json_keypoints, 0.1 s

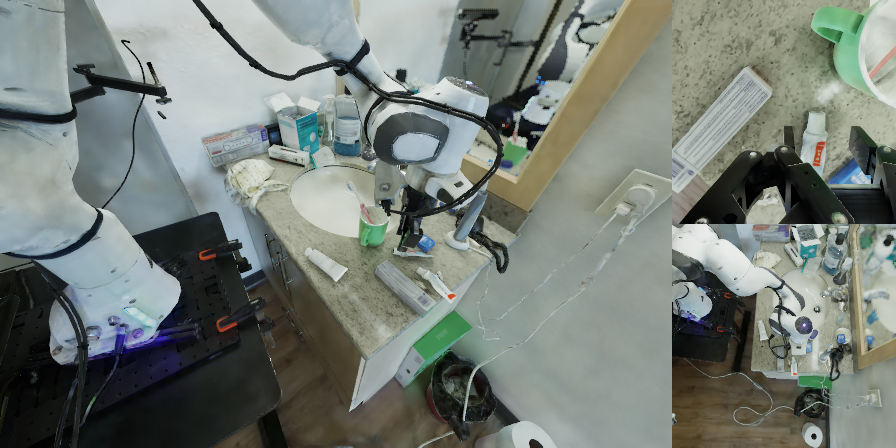R 564 -165 60, -8 5 -100, 62 79 -1, 51. Camera 209 -441 518, 37 61 -70, 86 -50 1
{"arm": {"points": [573.2, -170.2, 179.9, 541.8, -192.5, 60.9, 585.8, -136.8, 60.0]}}

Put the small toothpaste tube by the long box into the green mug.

{"arm": {"points": [572.9, -170.9, 141.1, 545.1, -196.1, 21.6, 586.4, -137.8, 21.1]}}
